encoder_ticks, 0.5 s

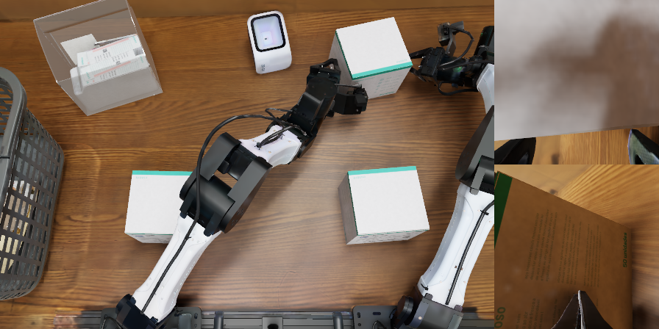R joints -22 153 122 -37 -66 -1, 574 -308 65, 49 79 -38, 20 -52 -83, 0. L joints -39 148 97 30 -13 74, 546 -143 58, 85 -40 -34, -39 -5 -92, 61. Camera 30 24 915, 33 3 -94, -1 -100 -4
1803,3788,3438,1624,1302,2042,0,1607,3727,3157,2385,1896,2891,61

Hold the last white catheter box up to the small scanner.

1808,3795,3452,1621,1301,2042,0,1592,3741,3189,2365,1869,2880,62
